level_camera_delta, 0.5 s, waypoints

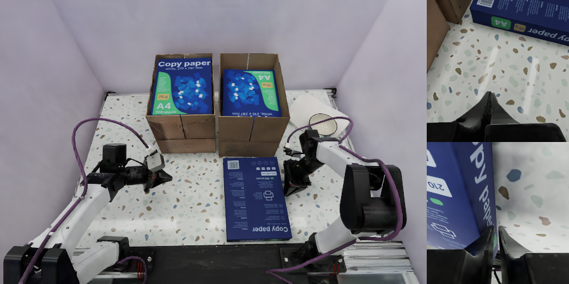R 251 818 298, -34 94 -6, 94 34 1, 9. L -161 726 319, 86 43 28, 32 -1 -95, 0. Camera 851, -1 84 54, 100 2 0

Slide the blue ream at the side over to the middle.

R427491499510501510501 L500500500500500500500
